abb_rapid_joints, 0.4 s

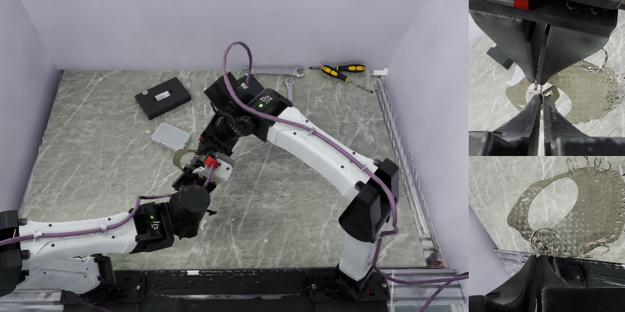R joints 48 104 105 -58 -3 76, 272 61 233, 32 44 -84, -36 -76 -54, 1. L joints -70 68 38 14 -60 14, 244 75 219, 98 -16 -14, -20 -86 -46, 3. Camera -177 10 952, 51 -3 -86, -1 -100 3
T_ROB_R: MoveAbsJ [47.8,104.1,104.9,-57.9,-3.1,75.9], vmax, fine, tool0;
T_ROB_R: g_MoveTo 1.3;
T_ROB_L: MoveAbsJ [-69.7,68.1,37.5,13.9,-59.9,13.5], vmax, fine, tool0;
T_ROB_L: g_MoveTo 3.0;

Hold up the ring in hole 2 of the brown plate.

T_ROB_R: MoveAbsJ [47.6,103.6,104.0,-57.1,-1.8,75.4], vmax, fine, tool0;
T_ROB_R: g_MoveTo 0.0;
T_ROB_L: MoveAbsJ [-69.7,68.2,37.5,14.1,-59.8,13.3], vmax, fine, tool0;
T_ROB_L: g_MoveTo 0.0;
